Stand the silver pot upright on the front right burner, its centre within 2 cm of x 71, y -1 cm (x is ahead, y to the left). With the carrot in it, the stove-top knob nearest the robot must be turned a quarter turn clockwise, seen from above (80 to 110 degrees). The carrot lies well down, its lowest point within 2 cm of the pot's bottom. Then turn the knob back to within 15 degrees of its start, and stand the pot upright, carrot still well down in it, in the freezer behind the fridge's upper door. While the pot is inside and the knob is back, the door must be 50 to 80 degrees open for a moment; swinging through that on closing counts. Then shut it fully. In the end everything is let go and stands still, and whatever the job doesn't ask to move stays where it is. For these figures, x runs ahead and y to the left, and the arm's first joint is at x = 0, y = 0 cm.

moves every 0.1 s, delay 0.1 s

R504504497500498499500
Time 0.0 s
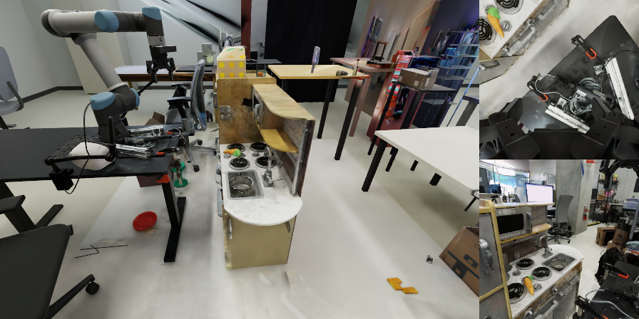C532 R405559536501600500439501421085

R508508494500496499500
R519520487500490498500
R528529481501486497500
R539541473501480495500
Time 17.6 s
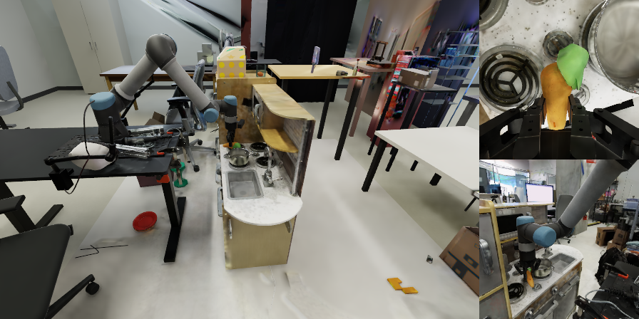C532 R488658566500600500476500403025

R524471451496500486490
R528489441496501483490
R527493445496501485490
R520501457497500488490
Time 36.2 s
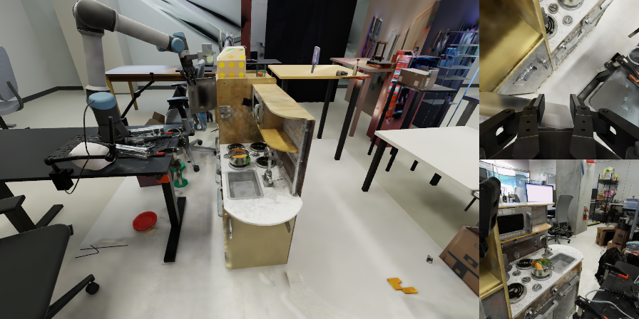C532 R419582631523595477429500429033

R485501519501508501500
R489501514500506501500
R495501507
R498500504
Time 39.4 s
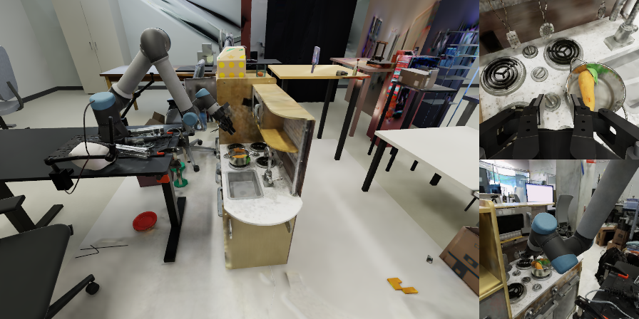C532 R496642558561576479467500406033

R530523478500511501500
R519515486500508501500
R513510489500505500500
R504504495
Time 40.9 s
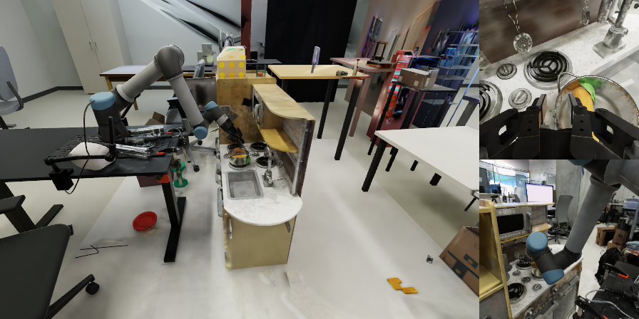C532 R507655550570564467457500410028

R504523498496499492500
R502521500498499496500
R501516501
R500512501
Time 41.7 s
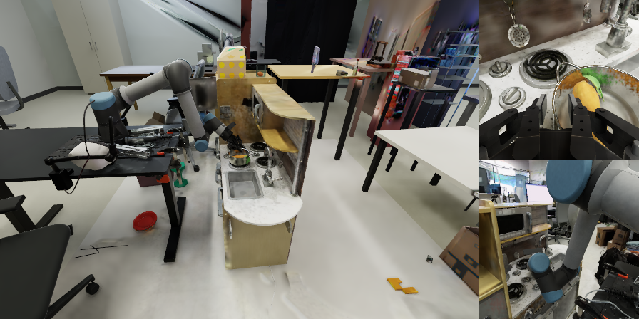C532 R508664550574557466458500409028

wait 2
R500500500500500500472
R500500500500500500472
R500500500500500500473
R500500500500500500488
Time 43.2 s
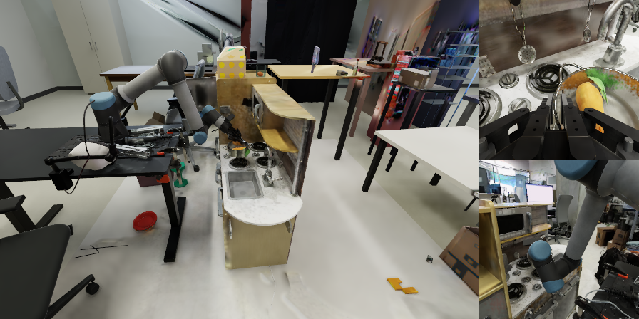C532 R506644550576557467462497407009

R478432515497491501491
R463444526498487500491
R455453531498486500491
R446469538500484500491
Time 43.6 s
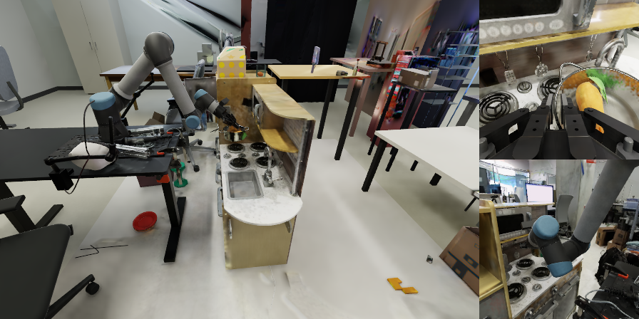C532 R495624558579557476476493403009

R443477541500484500491
R439486544500483500491
R438487544500483499491
R438489543500483499491
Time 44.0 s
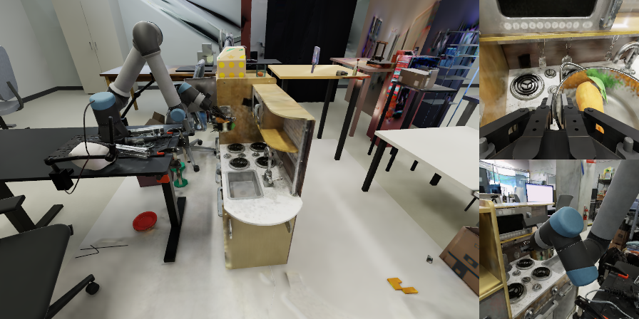C532 R473618574582557493496493400009

R438489542500483499491
R438489543500482500491
R438489545500482500491
R443491551500479500491
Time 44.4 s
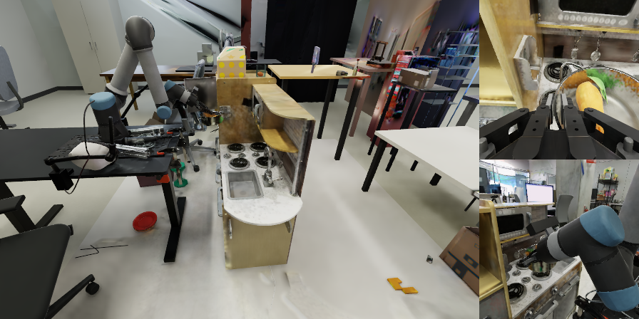C532 R451615589581557511519493402009

R447493555500477499491
R458496563501472500491
R465498567501469500491
R480501567500469500491
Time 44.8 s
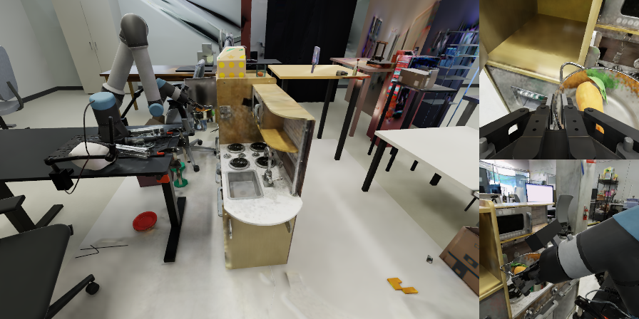C532 R435614611573557538550494413009

R489503563500470499491
R498504552500476499491
R499504542500479500491
R500503527500487500491
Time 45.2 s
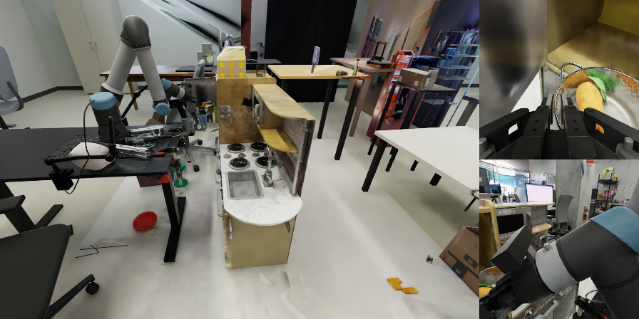C532 R432616631558556559575493434009

R500502518500491500491
R499501508500496500491
R499500503
hold
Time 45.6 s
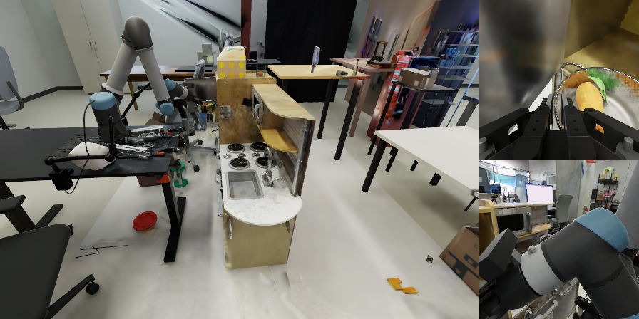C532 R432616636552557564580493440009

hold
hold
R506499502
R512499504501501500491
R529500511501502501491
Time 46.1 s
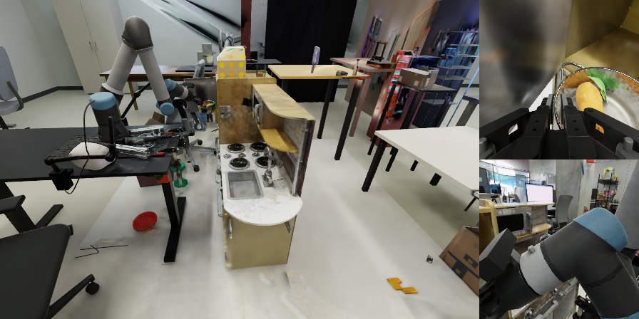C532 R434616636552556564580493440009

R541501516
R555502521500502501491
R559502522501502501491
R560503523501503502491
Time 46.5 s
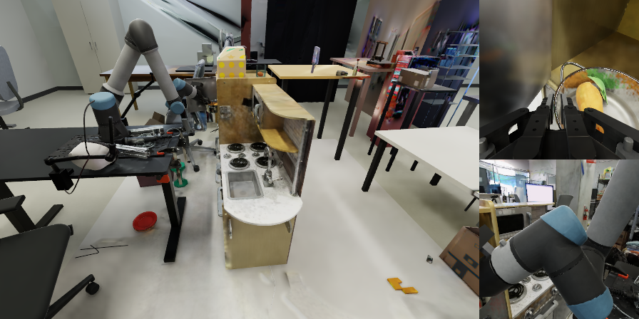C532 R451616643553557563579494438009

R558503523501503502491
R547507518
R538511514
R523512508
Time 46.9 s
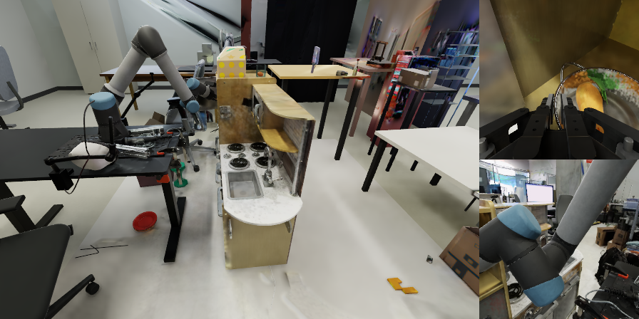C532 R469618650554557562577496436009

R515511505
R505507501
R503504500
hold
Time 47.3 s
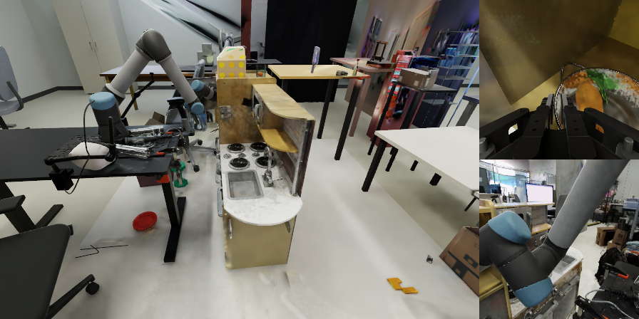C532 R473621651554557562577496436009

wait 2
R500502500
R500503500
R500502500
R500502500
R500502500
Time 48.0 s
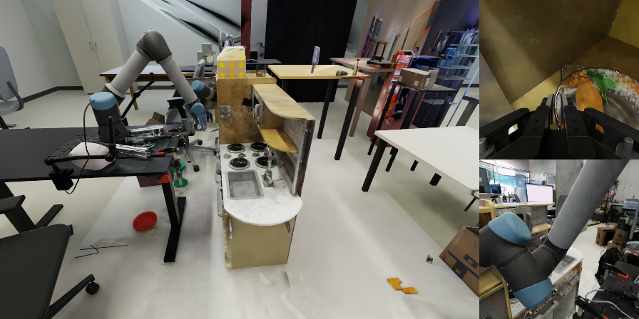C532 R473622651554557562577496436009

hold
hold
R501501500
hold
R500502500
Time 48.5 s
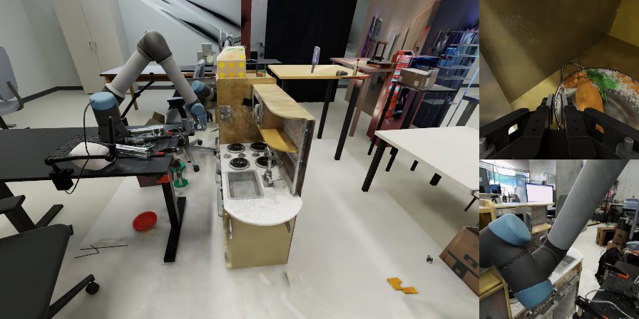C532 R473623651554557562577496436009

R500502500
R500502500
R500503500
R500503500
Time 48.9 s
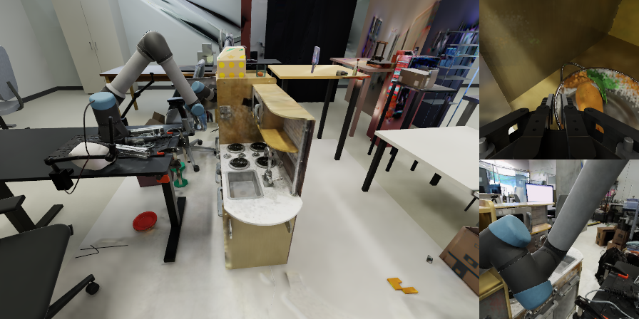C532 R473623651554557562577496436009

R500502500
R500500500
hold
hold
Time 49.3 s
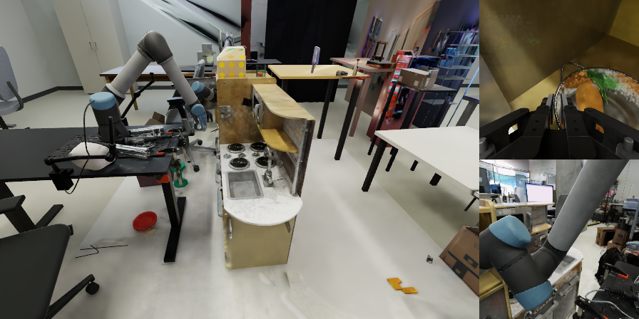C532 R473623651554557562577496436009

hold
hold
R500500500500500500523
R500500500500500500523
R500500500500500500523
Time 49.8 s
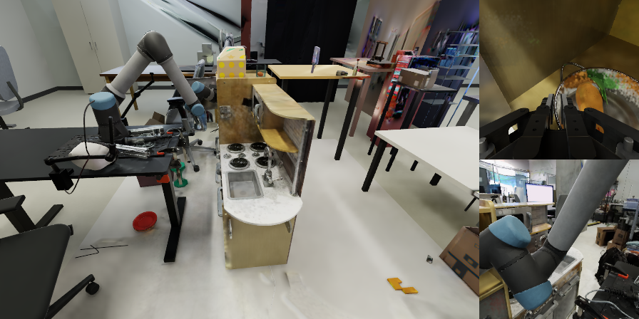C532 R473623651554557562577496436018

R500500500500500500514
R496496496
R493492492
R483482482
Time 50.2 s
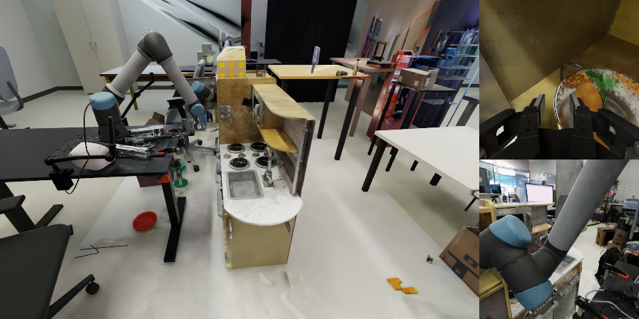C532 R472622650554557562577496436032

R477475474500501500500
R466468465501505500500
R460466461501509500500
R453462462501516503500
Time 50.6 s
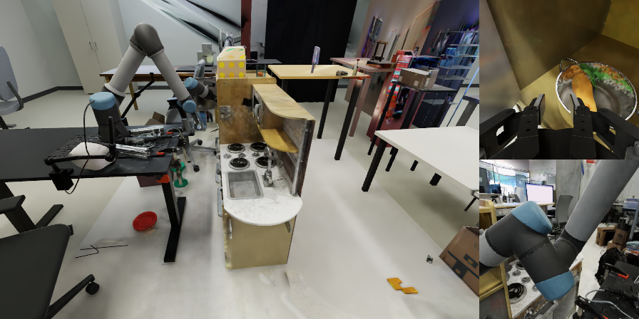C532 R461613639557557559573497432032

R450458464500521506500
R451449478498526513500
R454442489496528518500
R458435502495530523500
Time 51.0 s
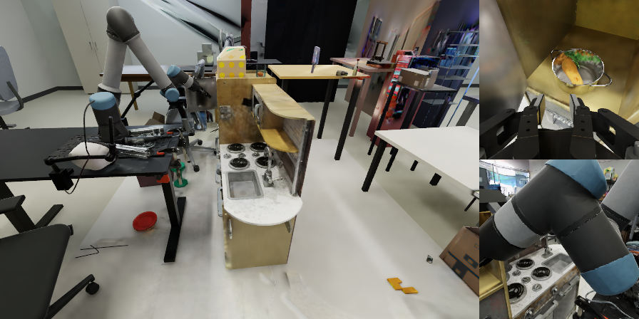C532 R444596630562568539550504413032

R459434505494531524500
R460432509494531524500
R460433509494530524500
R462439513495531522500
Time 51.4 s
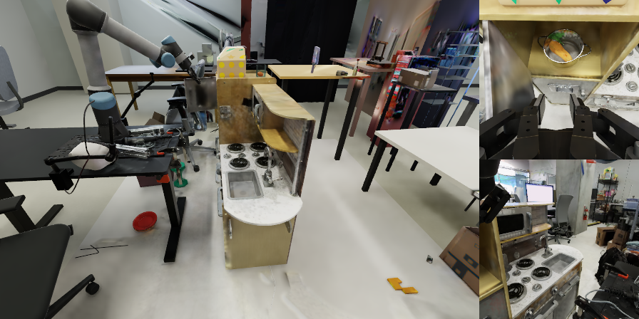C532 R429573632547587511511506401032

R462446517495532520500
R468472531496534510500
R473495541496535503500
R481521549497533495500
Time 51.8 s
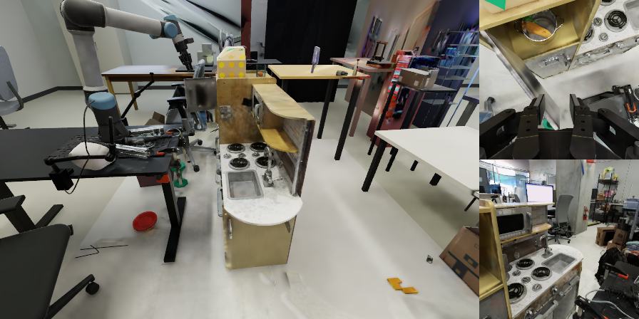C532 R416561641532594489468499405032

R484528548497530493500
R491538532498520494500
R497541516498512497500
R504539496499503499500
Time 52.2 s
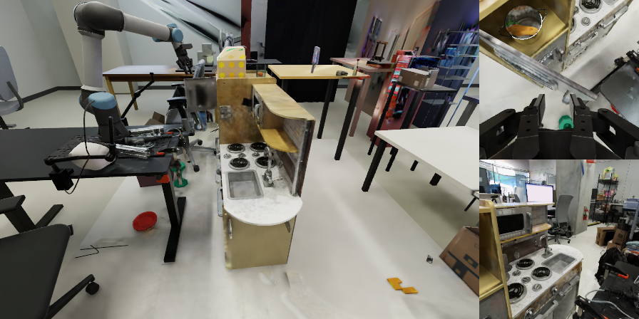C532 R412573654532592477442500418032

R506534489499500499500
R512520473499493498500
R517508464498488497500
R527500453497481495500
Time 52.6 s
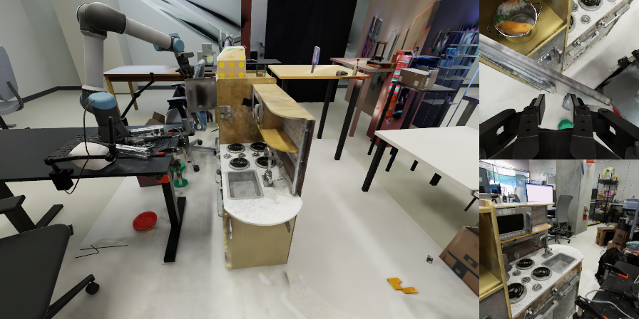C532 R416581646536591478447500415032

R534499450497479494500
R543499451498477494500
R548498455498477494500
R553499463498476494500
